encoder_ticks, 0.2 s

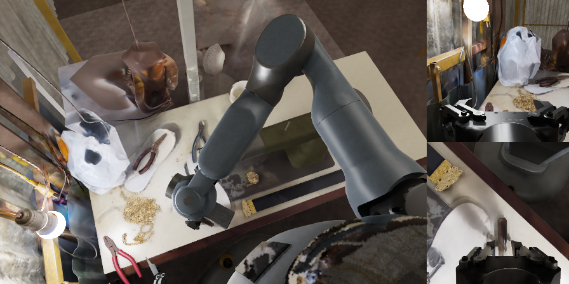R joints -148 -73 88 114 -19 10 -59, 278 -9 14, 0 0 -100, -35 94 0, 27. L joints 125 -82 -37 -134 -9 -6 6, 292 221 112, 95 -11 -30, -12 -99 0, 103. Camera 142 62 939, 30 -27 -92, -67 -74 0
366,1220,3047,3349,1836,2156,1373,27,3474,1115,1627,528,1945,1985,2113,103

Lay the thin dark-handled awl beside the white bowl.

353,1223,3051,3344,1827,2158,1369,27,3474,1115,1627,528,1945,1985,2113,103
